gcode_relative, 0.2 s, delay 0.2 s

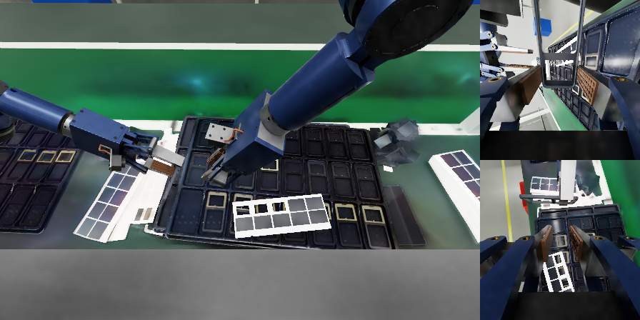R 235 55 216, 14 51 -85, 98 -20 4, 25. L 263 137 178, -18 -88 -44, 8 44 -90, 48. Base. Head 0 57. Camera 22 2 570, 55 1 -84, 0 -100 -1

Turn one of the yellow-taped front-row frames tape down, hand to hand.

T1 G91 G1 X0.0 Y-4.7 Z-5.9 A-4.0 B0.7 C0.8 S26.1
T2 G91 G1 X0.5 Y0.9 Z-7.7 A4.9 B-1.1 C1.0 S42.8
